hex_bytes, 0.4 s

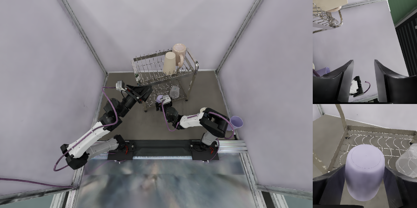R 6 797 473, -37 4 93, 93 -2 37, 70. L -53 501 371, 62 -24 75, -7 -97 -24, 42. Camera 965, -3 87 49, 100 3 0

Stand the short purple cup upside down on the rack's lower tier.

7E384CA897D784E813ACC8008008008008008008B9
